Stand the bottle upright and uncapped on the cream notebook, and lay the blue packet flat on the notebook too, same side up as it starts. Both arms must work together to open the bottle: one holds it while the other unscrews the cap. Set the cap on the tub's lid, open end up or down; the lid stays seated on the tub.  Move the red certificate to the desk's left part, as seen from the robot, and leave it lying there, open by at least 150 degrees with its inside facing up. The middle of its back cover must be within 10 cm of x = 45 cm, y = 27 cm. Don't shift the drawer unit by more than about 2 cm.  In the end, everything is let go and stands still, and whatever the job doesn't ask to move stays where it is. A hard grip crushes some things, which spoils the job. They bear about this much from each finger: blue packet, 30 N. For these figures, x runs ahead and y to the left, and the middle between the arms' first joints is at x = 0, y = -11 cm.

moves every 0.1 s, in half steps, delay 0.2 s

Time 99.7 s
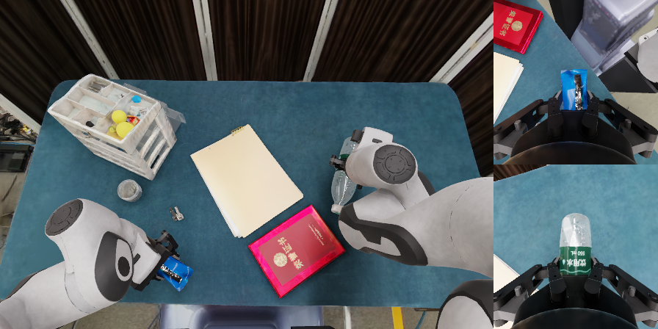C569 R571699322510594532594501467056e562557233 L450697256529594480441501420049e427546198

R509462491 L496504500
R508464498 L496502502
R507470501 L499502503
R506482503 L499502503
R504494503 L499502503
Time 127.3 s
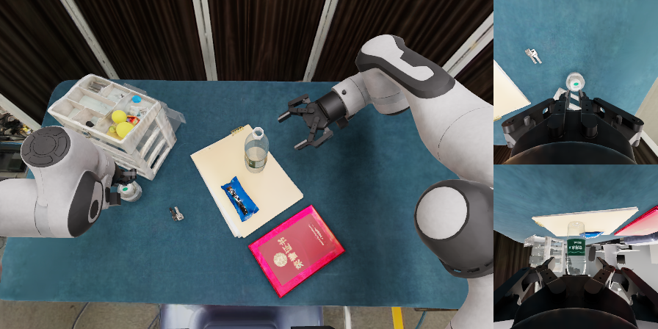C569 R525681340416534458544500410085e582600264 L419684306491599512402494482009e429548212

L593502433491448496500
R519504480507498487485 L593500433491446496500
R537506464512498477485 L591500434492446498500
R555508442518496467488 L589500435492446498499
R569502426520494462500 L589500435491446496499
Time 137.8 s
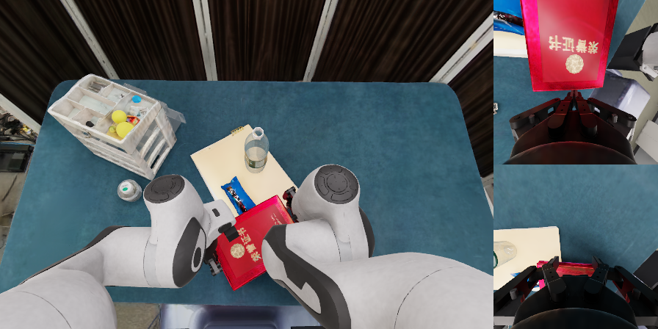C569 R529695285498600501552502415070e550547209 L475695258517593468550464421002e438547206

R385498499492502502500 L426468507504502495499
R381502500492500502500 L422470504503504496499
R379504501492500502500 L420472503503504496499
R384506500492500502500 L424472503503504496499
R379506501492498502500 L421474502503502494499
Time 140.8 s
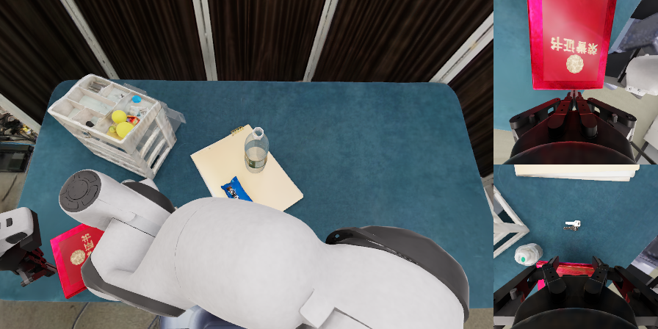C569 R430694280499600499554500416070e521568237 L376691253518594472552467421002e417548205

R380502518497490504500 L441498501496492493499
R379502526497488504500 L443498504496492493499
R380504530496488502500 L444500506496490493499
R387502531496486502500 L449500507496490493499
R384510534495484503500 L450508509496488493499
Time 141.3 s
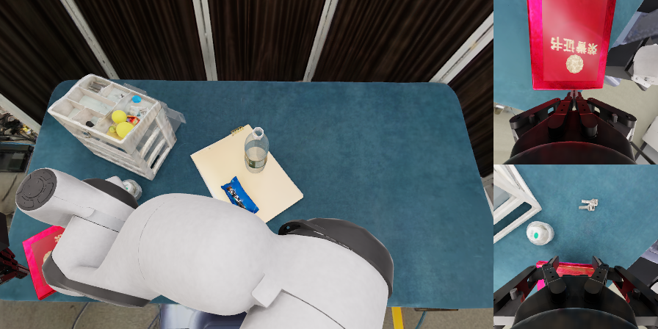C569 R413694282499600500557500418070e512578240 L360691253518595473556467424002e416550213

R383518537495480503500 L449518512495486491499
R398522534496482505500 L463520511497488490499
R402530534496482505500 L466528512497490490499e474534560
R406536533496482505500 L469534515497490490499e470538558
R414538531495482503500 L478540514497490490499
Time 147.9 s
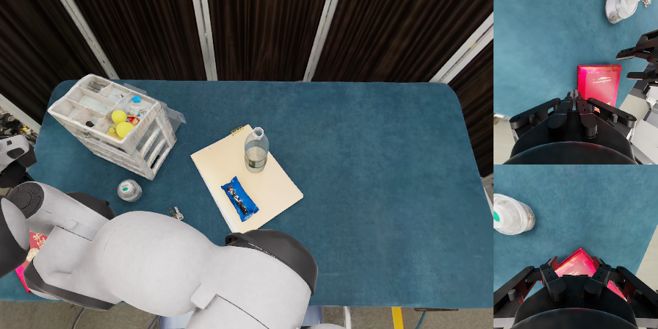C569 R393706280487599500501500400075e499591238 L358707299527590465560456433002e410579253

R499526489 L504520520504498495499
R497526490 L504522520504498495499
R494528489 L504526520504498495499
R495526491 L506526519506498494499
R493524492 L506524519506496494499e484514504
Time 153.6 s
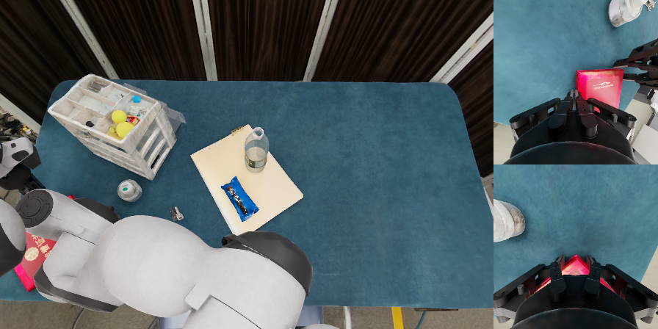C569 R393711278486599500499500400048e498593238 L359709300528591469561458432002e409579252

R500506500 L511502487
R500506500 L511502487
R500506500 L511502487
R500506500 L509502488
R500506500 L509502488
R500506500 L509502488
R500506500 L511502487
R500506500 L517500493
R500506500 L521500497
R500506500 L526494502
R500506500 L530490504
R500506500 L532480505495502496499
R500506500 L532472505494500497499
R500506500 L531464499494498497499
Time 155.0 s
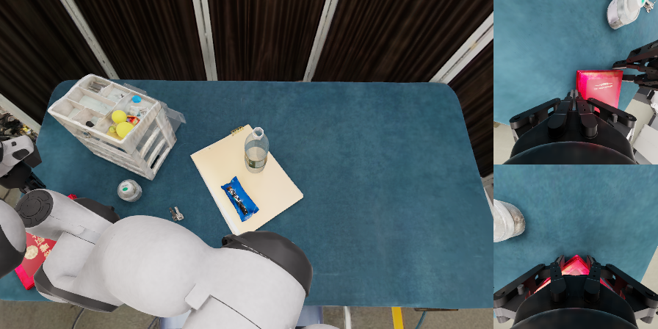C569 R394711278486599500499500400048e498593238 L361708302527591469560459431002e410578251

R500506500 L527458492494498497499
R500506500 L525450486491498496499
R500506500 L523444480491498496499
R500506500 L525440475489498497499
R500506500 L526438472489498497499
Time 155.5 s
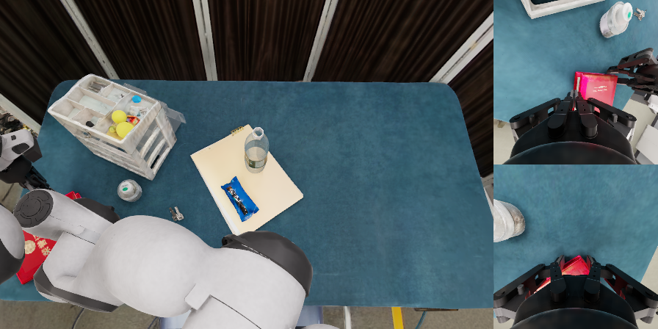C569 R394711278486599500499500400048e498593238 L363702304528592471559460430002e412574249

R500506500 L530434467487498498499
R500506500 L533432464487498498499
R500506500 L537436459488498500499
R500506500 L539440455488498500499
R500506500 L540448453488498500499
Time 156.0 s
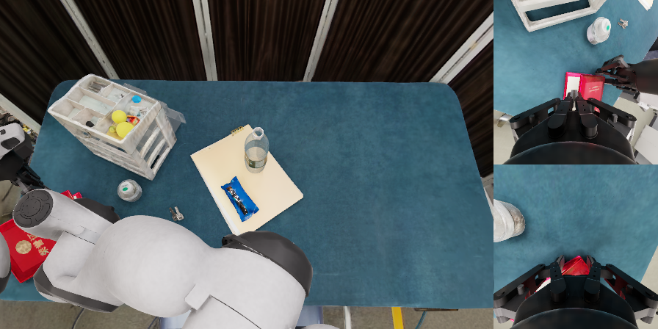C569 R394711278486599500499500400049e498593238 L367691302528591471559460430002e415568243

R500506500 L540454453488498500499
R500506500 L537466455488498500499
R500506500 L533478457487498498499
R500506500 L525490463487498498499
R500506500 L519500469486498499499
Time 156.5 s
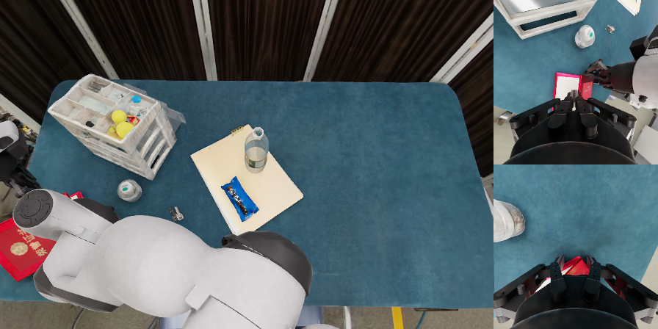C569 R394711278486599500499500400049e498593238 L372682298528592472559461430002e417561236

R500506500 L515506473486498499499
R500506500 L512510475487498501499
R500506500 L501498486484500500499
R500506500 L493488495484500500499
R500506500 L471492505478506494499
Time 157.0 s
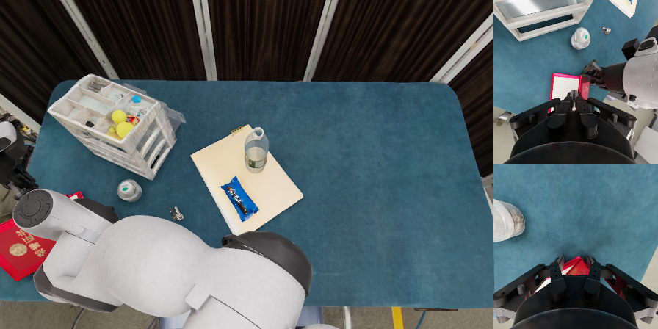C569 R394711278486599500499500400049e498593238 L373680297529592473559460430002e417560234

R500506500 L447500516473512492499
R500506500 L415516529468518488499
R500506500 L385534541465526487499
R500506500 L394538540472522490499
R513496499 L416536535479516495499
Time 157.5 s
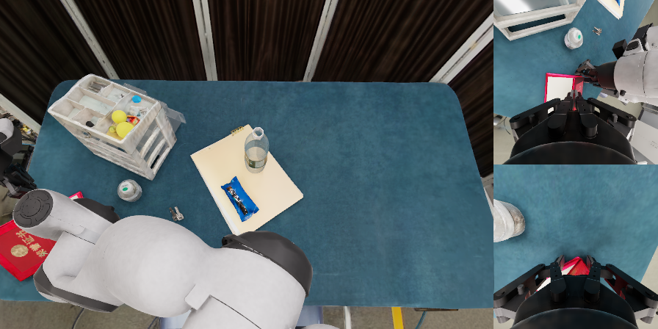C569 R394711278486599500499500400048e498593238 L370678296534586462552449432002e415564239

R527486499 L443526525484512500499
R539470501 L461510520488508500499
R551456501 L468500516491508500499
R554452502 L467496514494506501499
R553442505 L467498514496506502499
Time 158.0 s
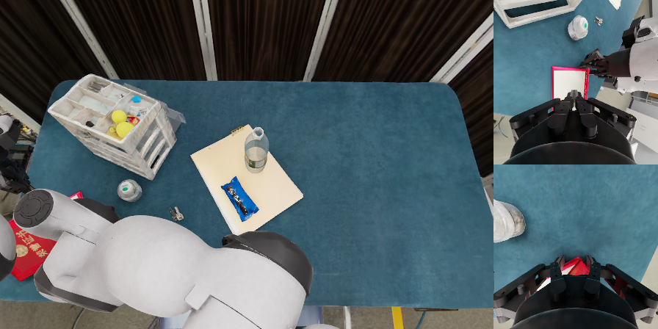C569 R395711278487599500499500400048e498592238 L364683299535581453547442434002e410575249

R543434504 L471498518
R537432500 L480494522
R530436497 L490490524503502505499
R529442495 L497488520
R528446493 L501490511
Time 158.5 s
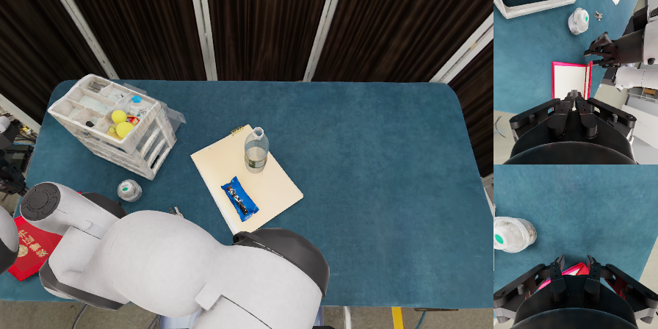C569 R400706281487599500498500400048e501587238 L360684299534580451545440434002e408578251

R529448495 L504494503
R529450495 L504498495
R527452494 L504500495
R524456494 L504500495
R521460493 L506500494
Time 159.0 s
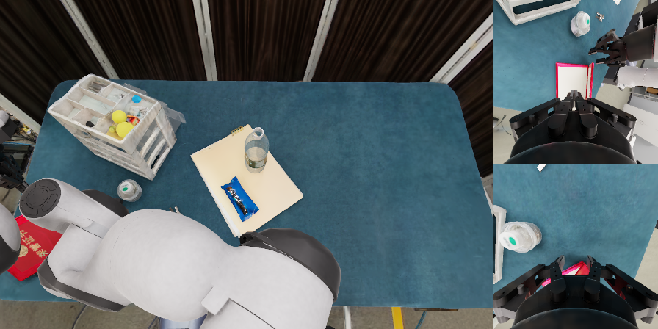C569 R402703281487599500498500400048e503584237 L359683301533581451545441433002e408579251

R520464491 L504500495
R518466492 L504500495
R517468493 L502498495
R513476495 L500498496
R509486495 L500496496
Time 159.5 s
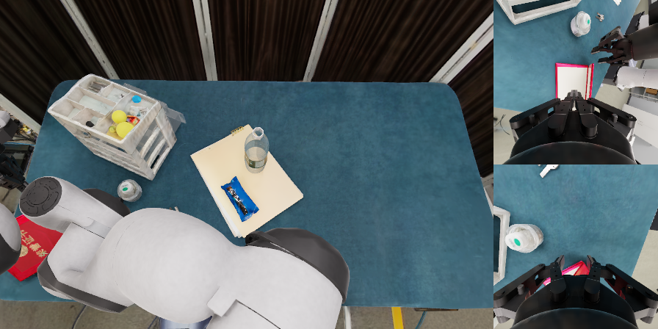C569 R403700281486599500499500400048e505582237 L360683301533581451546441434002e408578251

R505496497 L499496498
R501504497
R498506501
R495506503
R493504504
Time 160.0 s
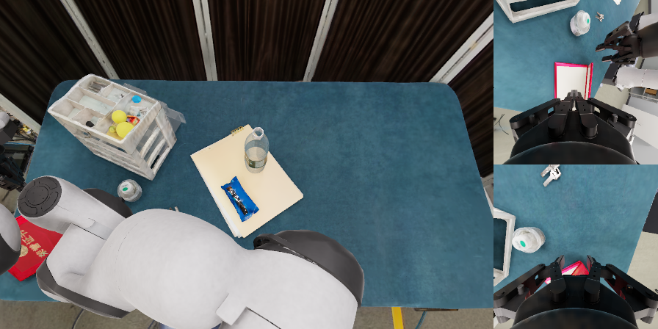C569 R405698280487599500499500400048e507579236 L360682300533581451546441434002e408578251

R493504504
R493504504 L499504503
R493504504 L499504503
R493504504 L499504503
R493504504 L499504503
R493504504
R495502503
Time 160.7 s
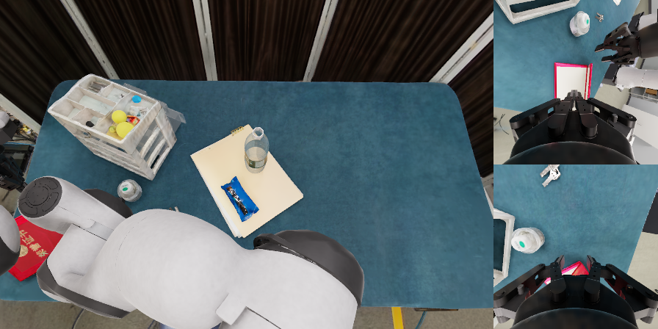C569 R405698280487599500499500400048e507579236 L360682301533581451546441434002e409578251

R496502502
hold
hold
hold
hold
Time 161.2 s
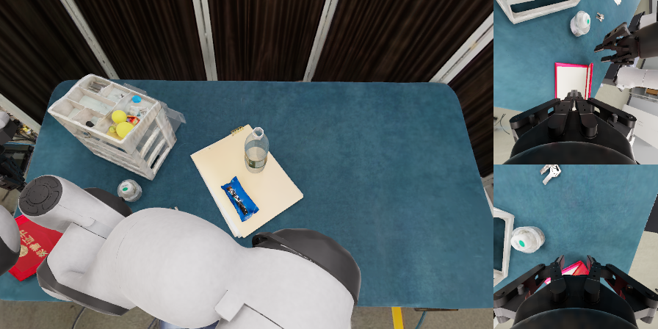C569 R404698280486599500499499400048e507579237 L360683301533581451546441434002e409578251

R527486494 L500520491494502494499
R552472492 L499542482488504491499
R580458488 L499560473482506487499
R579458486 L498558476483506486499
R593452483 L497558474481508483499
R600450479 L494554476481508483499
R610450476 L494552476480508481499
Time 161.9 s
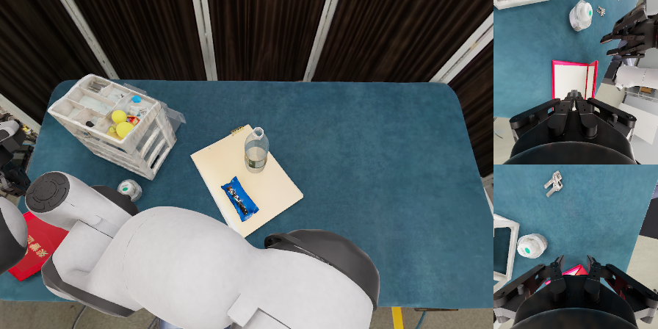C569 R411695280488599499499499400048e511574235 L361691296535577446544436437002e408582254

R593458478 L491540484482506485499
R599462480 L496536480485506485499
R602466482 L498530476488506486499
R611466482 L503528469488506486499
R597472485 L503520476491506487499
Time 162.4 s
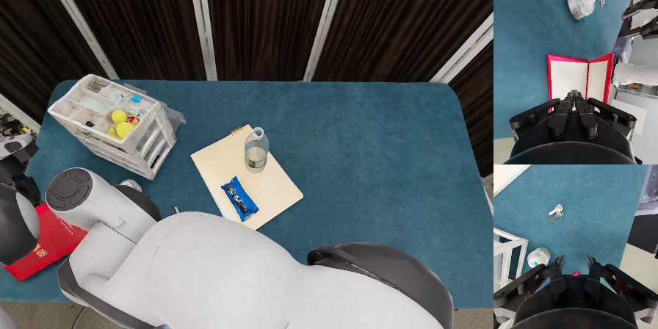C569 R425688279488599498499498400048e520565231 L362699291537570439539428442002e405589257

R600474486505502504500 L508516468491504489499
R604474486506502503500 L513512461492504490499
R613476485506502503500 L518510454494502489499
R596478488505500502500 L517508461495504491499
R602478490505500502500 L519506460498504492499
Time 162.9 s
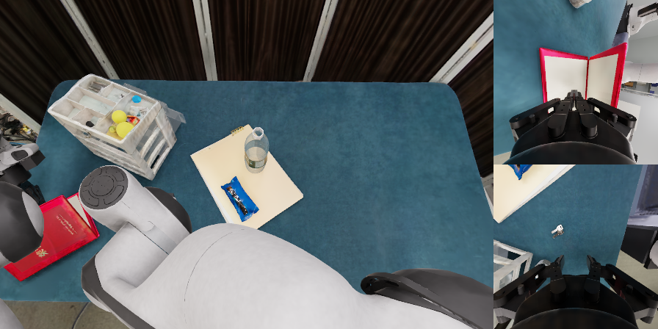C569 R440685278487599497499497400048e528558225 L363703286539566435537425446002e405591258

R604476490506500503500 L520506462499504494499
R609478490506502503500 L521504459501504493499
R598480491508502502500 L519502464502504495499
R572484490507502501500 L515508469502504495499
R547490490507502501500 L513514474
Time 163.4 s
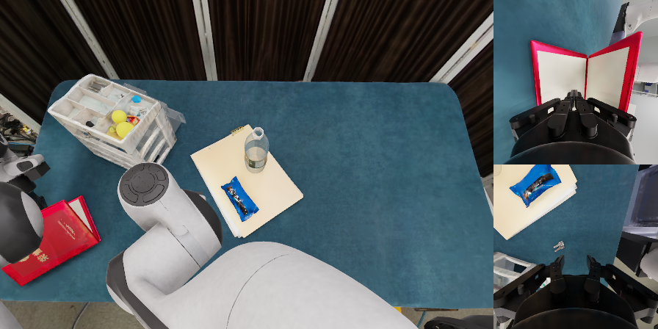C569 R455682278487599496499496400048e535553218 L366705279540563434535422448002e406590258

R529494491507502501500 L509516484
R521498493507500501500 L508518489504504498499
R520498496505502502500 L504516495505504497499
R520498496505502502500 L504516498505504497499
R519498497 L502512499505502497499
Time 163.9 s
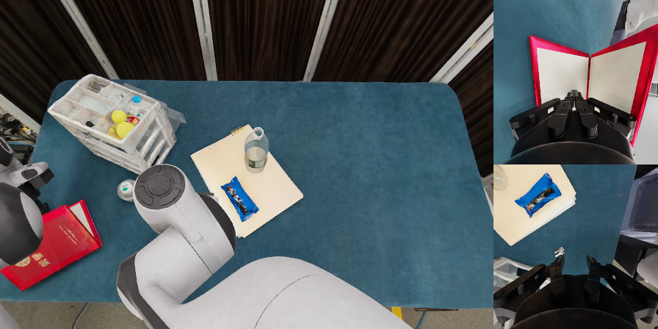C569 R458681277487599497500497400048e537551214 L367708276540563433535422448002e407589258

R515498498 L503512501505502497499
R508496498 L503512501
L503512501
L502512499509502500499
R496500502 L504512498514502504499
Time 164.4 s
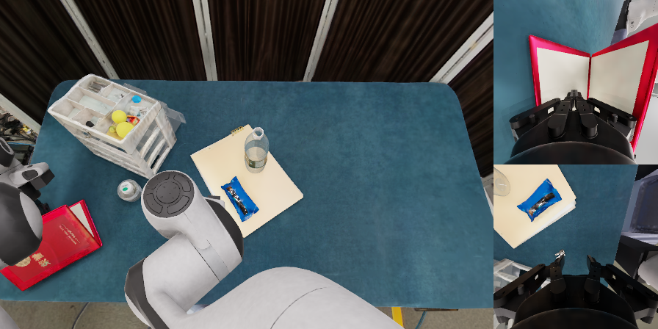C569 R461680276486599500499500400048e538550212 L367708276540564434535423447002e407587257

R496502502 L504512498522504511499
R496504502 L505512497529506519499
R496504502 L505512497535508526499
R496504502 L507512496539508533499
R496504502 L506512494541508537499
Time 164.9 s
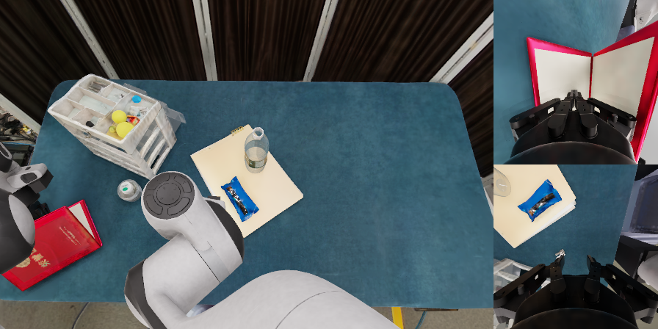C569 R461680276486599500499500400048e538550211 L367708276534573441538432438002e410580253

R496504502 L506512494542506539499
R496504502 L508512493542502539499e535424431
R496504502 L508512493540500540499
R496502502 L508512493540498540499
R495500503 L508512493538498540499
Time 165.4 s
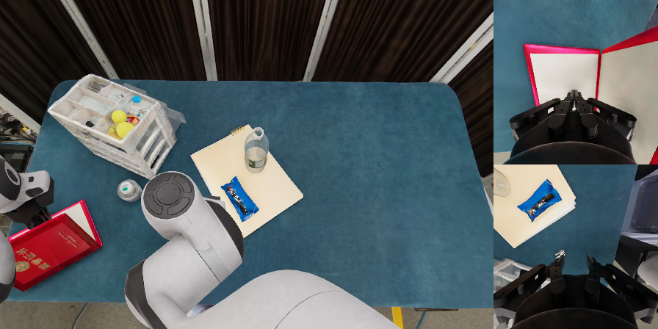C569 R461680276486599500499500400048e538550212 L368708276513591461546459421002e418566241

R496500505 L508512493538498540499
R496498505 L508512493537496539499
L507512492538494536499
L507510492538494532499
L505508493537494530499
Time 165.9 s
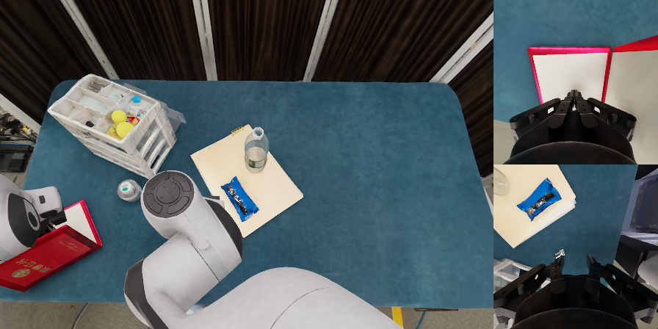C569 R460680276486599500499499400048e538550212 L368709275490599488550494413002e422557231

L504508491538494527499
L504508491538492527499
L501508490537492525499
L494510494532492521499
L487512498526492518499
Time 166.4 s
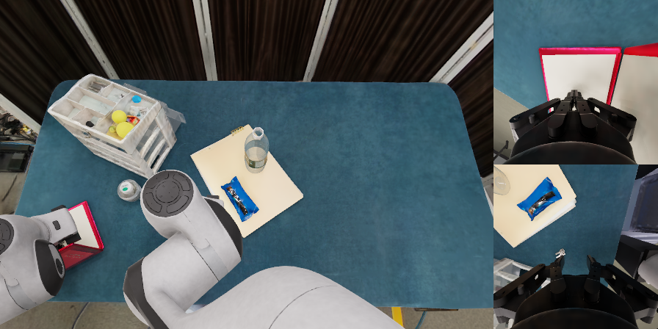C569 R460680276486599500499499400048e538550212 L371708274472595516548528417002e424557231

L481518499515492510499
L484526500505492504499
L482532501498492501499
L483534502496492500499
L483534502493492499499
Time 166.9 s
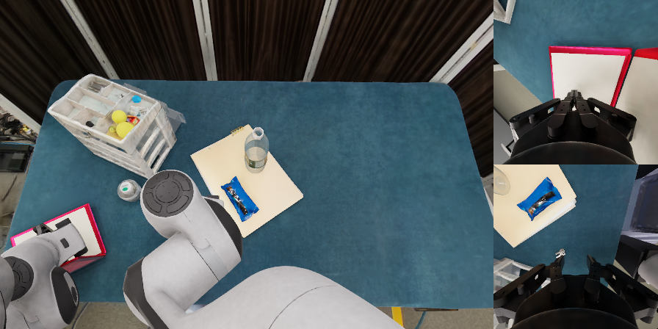C569 R460680276486599500499499400048e538550212 L372705273465589529545543422002e424559234

L483534502493492499499
L483536502493494499499
L483536502493494499499
L483536502493494499499
L483536502493494499499
L483536502493494499499
L483536502493494499499
L482536501493494499499
L491522491486502492499
L498510483479512482499
L502504474469516474499
L495494471462516468499
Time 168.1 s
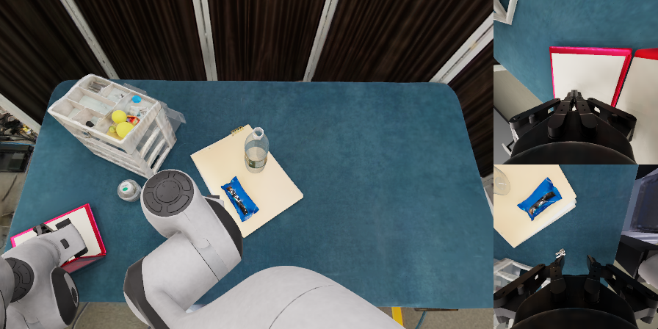C569 R460680277486599500499499400048e538550212 L373706273467590528544541420002e422558231

L483486473460510465499
L473482481459504463499
L468484483456502462499
L465486483455500463499
L468494488462500468499
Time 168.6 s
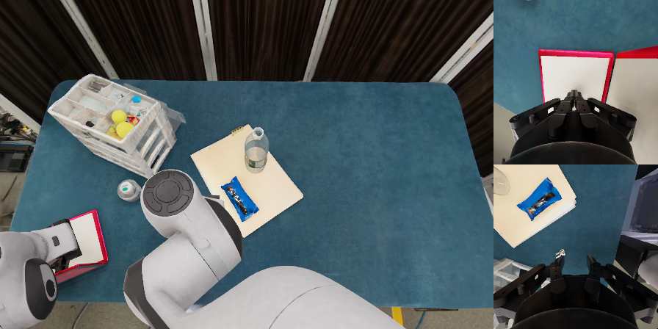C569 R460680276486599499499499400048e538550212 L377707267489599507543511410002e416552219

L478502494468498472499
L485512502477498479499
L484520504485496485499
L482526505490496490499
L482530505491496491499
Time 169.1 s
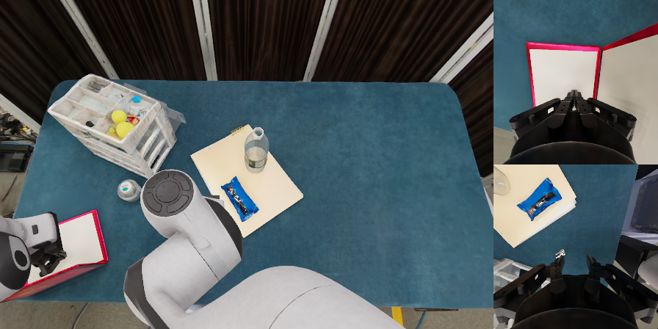C569 R460680276486599499499499400048e538550212 L375706264502600491542491410002e414551216

L481526506492496493499
L480520509494496494499
L479514512495496496499
L479514512495494496499
L482514521495494496499
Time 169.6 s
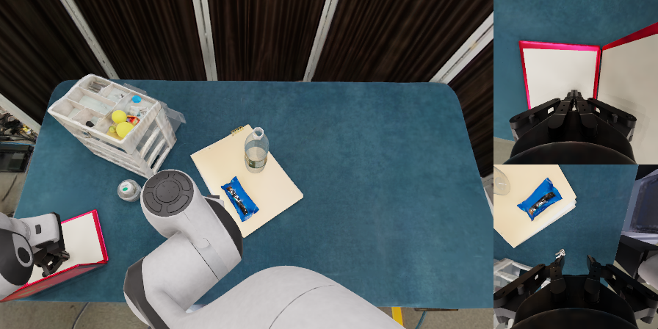C569 R460680277486599499499499400048e538550212 L375709263504599489541489410002e413553219

L484514529495494496499
L488514545495494496499
L493514554494494494499
L497514561494494494499
L501514564493492495499
L504514564493492495499
L505514563493490495499
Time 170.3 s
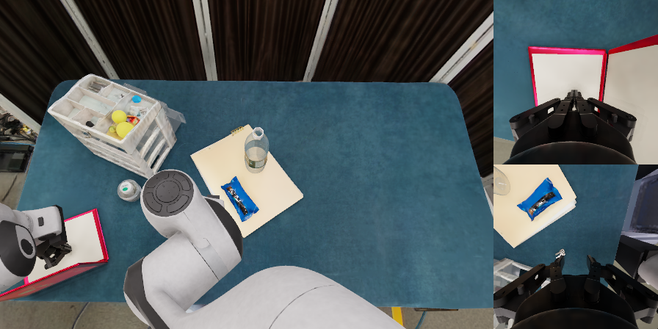C569 R460680277486599499499499400048e538550212 L376709270503600491540490409002e413554221

L505514563493490495499
L507514562493490495499
L502514549492490493499
L500514546490490494499
L501514543490490494499
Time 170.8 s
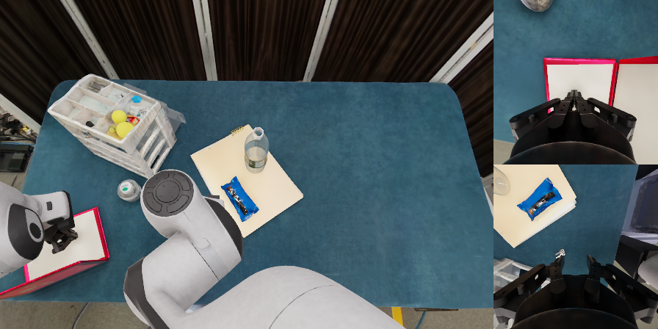C569 R460680277486599499499499400048e538550212 L379709278503600491539491409002e413555224

L500514541493490495499
L499514535493490495499
L500514532493490495499
L499514530493490495499
L500514532493490495499
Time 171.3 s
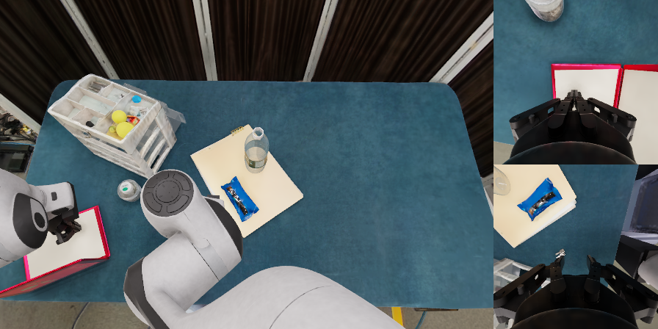C569 R460680277486599500499499400048e538550212 L380709283503600491539490409002e413556227

L499514535493490495499
L500514537493490495499
L499514530490490494499
L497514524490490494499
L497514520492490493499
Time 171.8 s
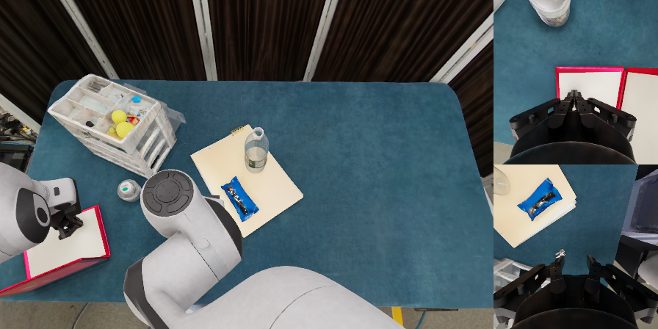C569 R460680277486599500499499400048e538550212 L381709286503600491539490408002e413557228

L495514516493490495499
L495514516493490495499
L494514515493490495499
L494514515494492497499
L494514515496494497499
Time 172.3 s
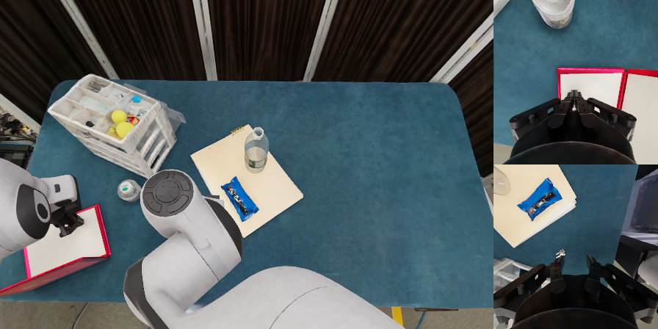C569 R460680277486599500499499400048e538550212 L381709286505599489541488409002e413557228

L494514515
L493514513
L493516513
L493516513
L493514513
L493514513
L493514513
R475500491499494514507 L496504509
R448498485499486530507 L498492505
R422496479497480545505 L498484508
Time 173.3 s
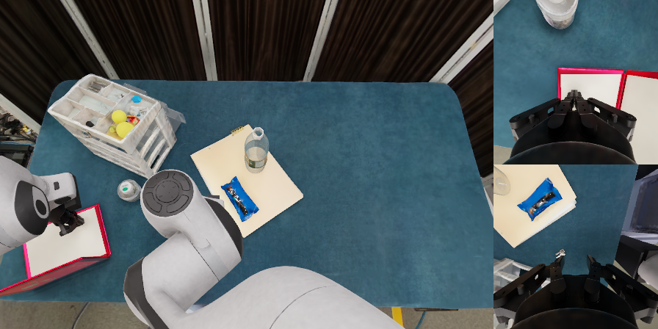C569 R460680276486599499499499400050e538550212 L381709287505599488542487410002e413558229

R412498478499478551500 L498474513500500500499
R411504480500476553500 L491472525503504501499
R414508486501476552500 L484470541505506502499
R413510491501478552500 L475470555508510502499
R409506496500478553500 L469472563509512504499
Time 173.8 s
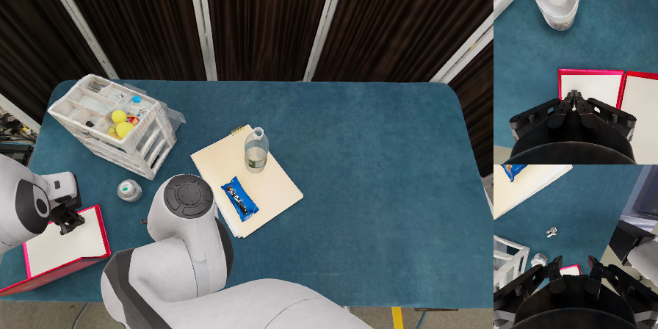C569 R446678270458591492513497401055e537551213 L381708288505599489541488410002e413558229

R403504499498478554500 L463476566509516504499
R400504501499478556500 L460482568509518504499
R425504505498486542500 L466488553506514503499
R428504506496486539500 L472492536504510503499
R434500505495488537500 L478494522503508501499
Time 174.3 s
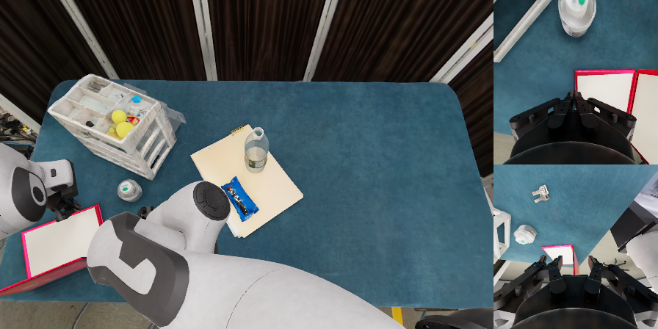C569 R431678265436575484526502404055e535554222 L378705298503600494536493407002e413558230

R433496503496488539500 L482492512501506502499
R448498506498492529500 L483490511503506501499
R454500507498494526500 L483488511
R458498507497496524500 L484488509
R460496506497496524500 L487492505
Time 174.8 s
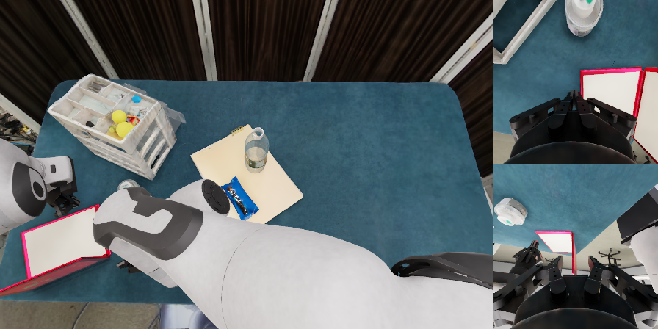C569 R423678264426564478533506406055e535558230 L377705300502600495534494406002e413559232

R464498506496496523500 L490496499
R467498507498498522500 L495498496
R468498508497498520500 L500500496
R468498508497498520500 L503500496
R473496508496498518500 L504500498
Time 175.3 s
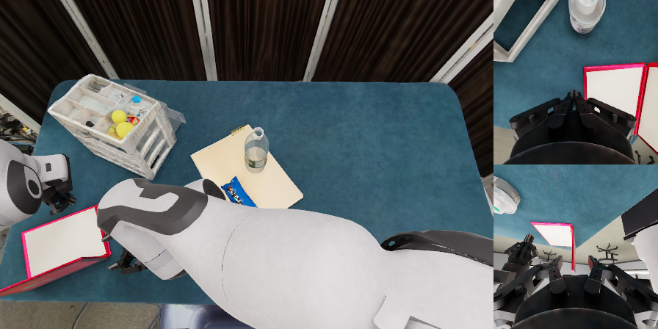C569 R418677262422557474537508407055e534561235 L375704301502600496533495406002e412559232

R479496512497500515500 L504500498
R484496513498502513500 L504500498
R487496514499504510500
R489496513500504509500
R488496511500504509500
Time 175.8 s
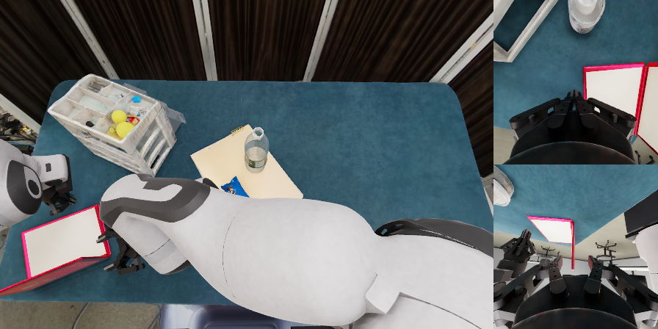C569 R416677262420553471539509408055e534563238 L375705301502600495533495406002e412559232

R492500511499504507500
R496502509
R498504505
R499504503
hold
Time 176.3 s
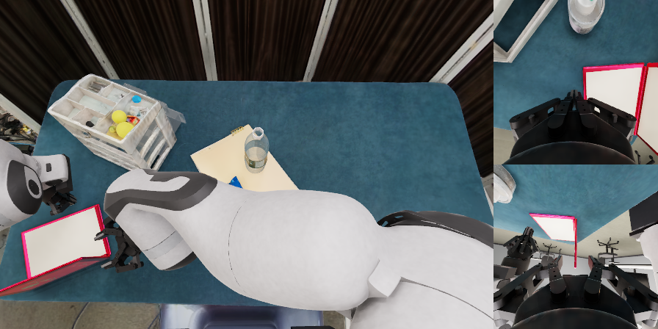C569 R415677264417549473537510407055e535564240 L375705301502600495533495406002e412559232

hold
hold
hold
hold
hold
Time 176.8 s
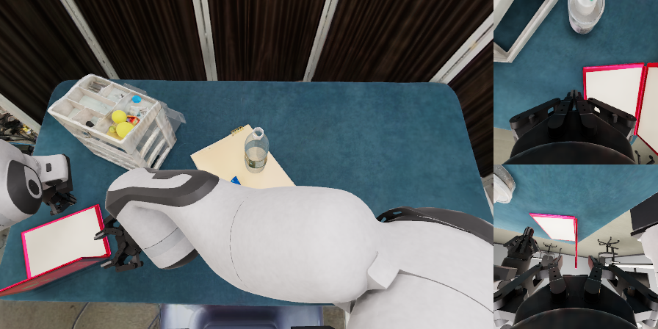C569 R415677264417549473536510407055e536565241 L375705301502600495533495406002e412559232

hold
hold
R481512490502500499485
R458526482500500500485
R441536476500498500488
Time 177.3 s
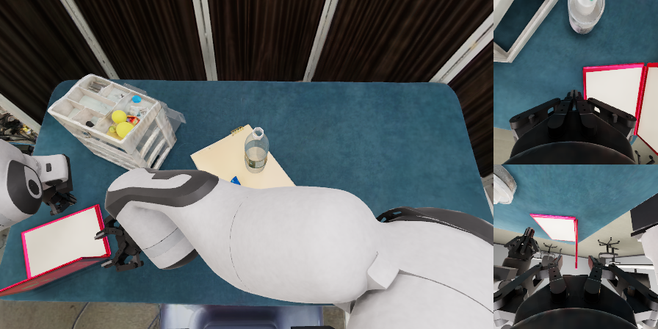C569 R415677264417550473536510407052e534566242 L375705301502600495533495406002e412559232

R428546473
R436546483498498501460
R446544493498500501460
R464534506499502503463
R479524512501502502473
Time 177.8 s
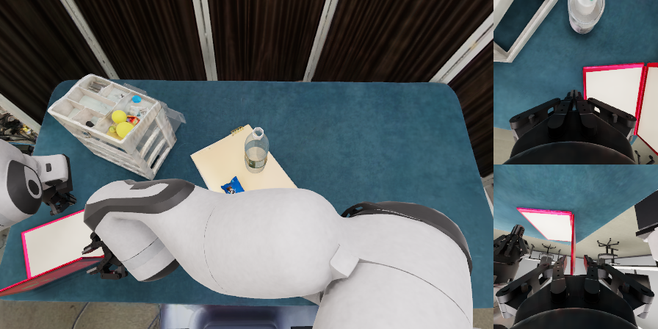C569 R405682258418550472537509408027e530570244 L375705301502600495533495406002e412559232

R489516513501500502483
R494512510501500502493
R495512507500500500495
R497512506500500500495
R497512506500500500495
